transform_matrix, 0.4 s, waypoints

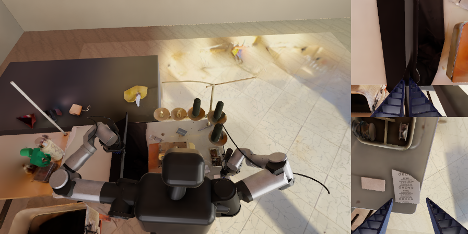R 234 -346 26, 1 0 -100, 29 -96 0, 60. L 289 370 238, 12 2 -99, 13 -99 -1, 9. Camera -164 -14 1313, 56 3 -83, 4 -100 -1
right matrix: 0.956 0.292 0.007 0.234 0.292 -0.956 0.001 -0.346 0.007 0.001 -1.000 0.026; gripper: 0.060
left matrix: 0.985 0.128 0.119 0.289 0.126 -0.992 0.024 0.370 0.121 -0.009 -0.993 0.238; gripper: 0.009

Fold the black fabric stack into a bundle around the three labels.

right matrix: 0.956 0.293 0.008 0.234 0.293 -0.956 0.002 -0.346 0.008 0.000 -1.000 0.027
left matrix: 0.983 0.134 0.130 0.283 0.124 -0.989 0.082 0.442 0.139 -0.064 -0.988 0.282; gripper: 0.000
